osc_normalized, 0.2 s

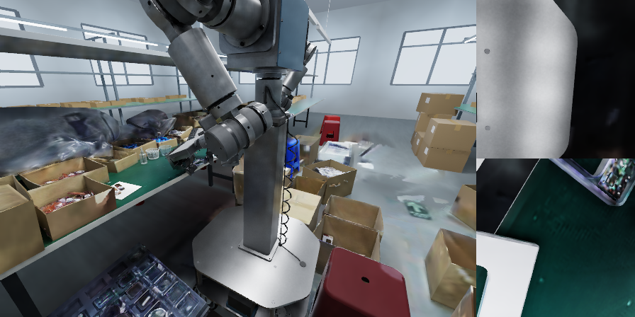R 362 -13 20, 6 0 -100, -97 25 -6, 66, tips -105 -37 152, -142 -110 148, -114 -125 150, -52 -80 42, -35 -101 42. L 268 93 40, -31 -35 -88, 67 58 -46, 77, tips -107 42 150, -138 121 147, -115 140 149, -46 83 40, -29 104 39. Camera -275 735 401, 45 -81 -37, -88 -48 0

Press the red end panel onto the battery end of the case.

[0.000, 0.000, 0.000, 0.000, 0.000, 0.000, 0.24, 0.000, 0.000, 0.000, 0.000, 0.000, 0.000, 0.000, 0.000, 0.000, 0.000, 0.000, 0.000, 0.000, 0.000, 0.000, -0.011, -0.005, -0.004, 0.008, 0.005, 0.000, 0.11, 0.000, 0.000, 0.000, 0.000, 0.000, 0.000, 0.000, 0.000, 0.000, 0.000, 0.000, 0.000, 0.000, 0.000, 0.000]
